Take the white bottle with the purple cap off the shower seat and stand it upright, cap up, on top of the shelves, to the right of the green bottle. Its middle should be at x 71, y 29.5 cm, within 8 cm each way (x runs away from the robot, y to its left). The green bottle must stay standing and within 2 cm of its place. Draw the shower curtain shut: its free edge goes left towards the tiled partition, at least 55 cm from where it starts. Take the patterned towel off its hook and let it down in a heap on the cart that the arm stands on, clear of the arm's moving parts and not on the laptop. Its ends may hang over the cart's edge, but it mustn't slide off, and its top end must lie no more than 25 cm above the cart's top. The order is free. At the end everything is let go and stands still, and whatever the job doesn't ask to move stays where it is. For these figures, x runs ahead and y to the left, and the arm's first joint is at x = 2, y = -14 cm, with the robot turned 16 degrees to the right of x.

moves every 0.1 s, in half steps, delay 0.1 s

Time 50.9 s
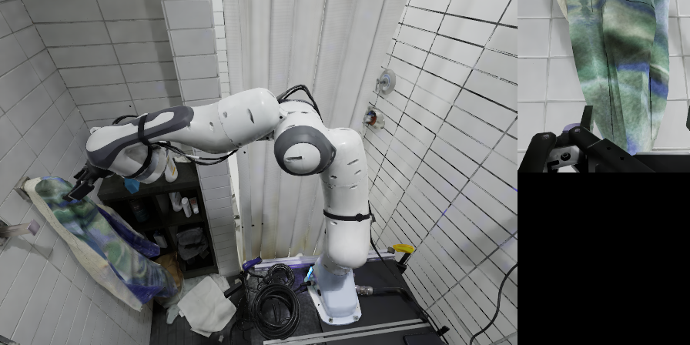C541 R357633379417553481522499402088e520578368

R465516493
R469516494
R471516496
R486508498
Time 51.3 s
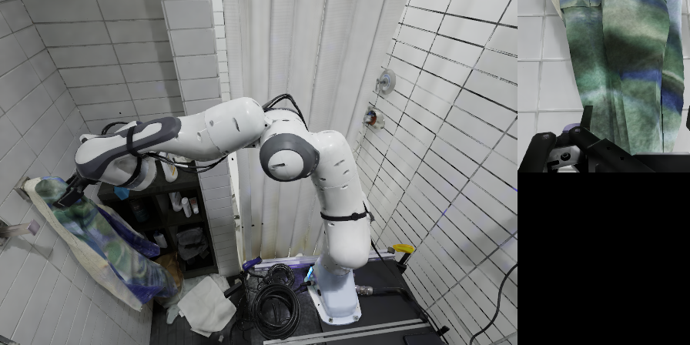C541 R350637378417553481522499402088e514583369

R488504498
R489504495
R485508494
R486510498
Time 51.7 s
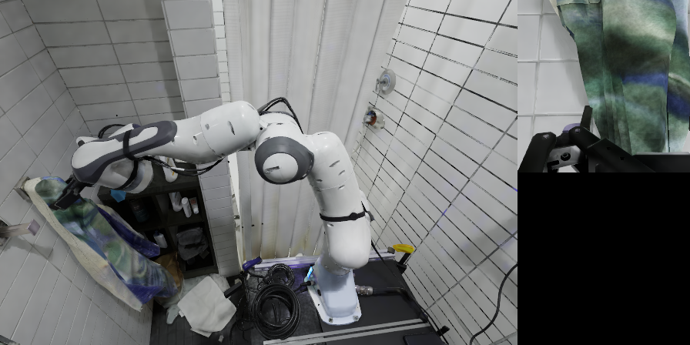C541 R348638377417553481522499402088e511585369

R486506498
R488506498
R489506495
R494502499502500500460
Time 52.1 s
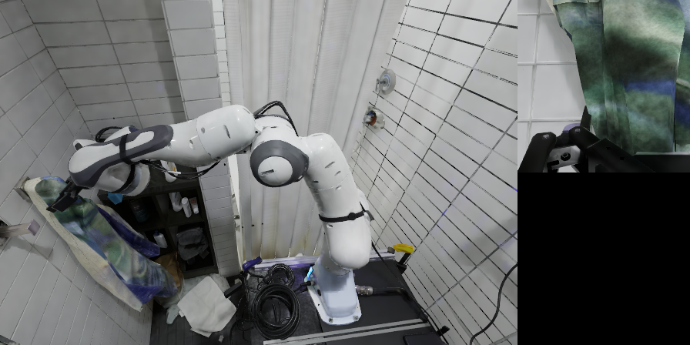C541 R346640377417553481522499402088e509587369

R498500500502500500460
R500498498500502500460
R500500498500502498460
R500500498502500500460
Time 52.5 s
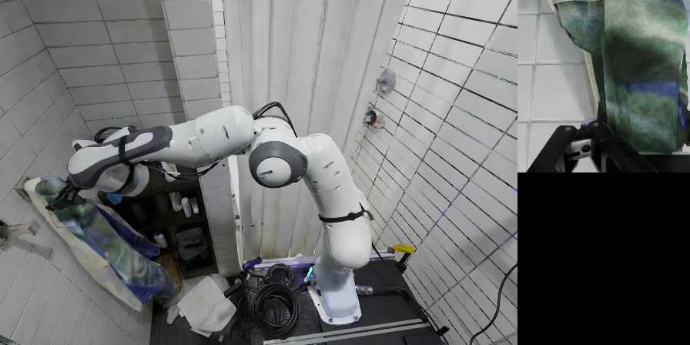C541 R345640377417553482521499402055e508587369

R500500498502500500460
R500500500500500500460
R500500500500500500461
R500500500500500500464
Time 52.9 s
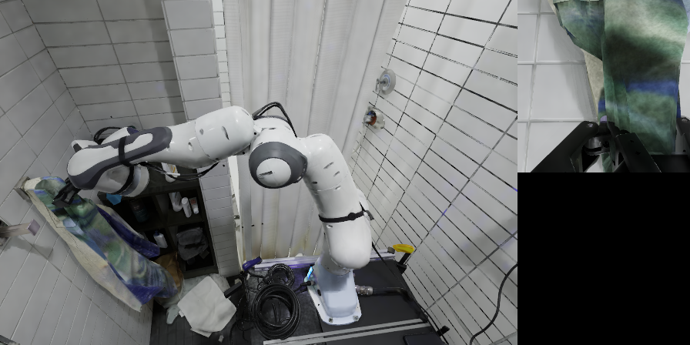C541 R345640377417553482521500402036e508587369

R500500500500500500464
R500500500500500500465
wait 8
R510494503
R521486505
R542470508
